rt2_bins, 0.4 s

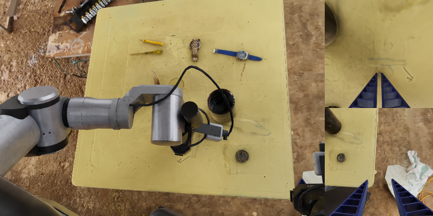R 288 -269 130, 45 22 -87, 42 -91 -1, 49. L 287 67 13, 0 0 -100, -97 -26 0, 10. Camera 192 -155 858, 17 36 -92, 39 -88 -28

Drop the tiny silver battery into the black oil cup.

0 128 128 128 128 128 128 132 128 128 134 128 128 128 255
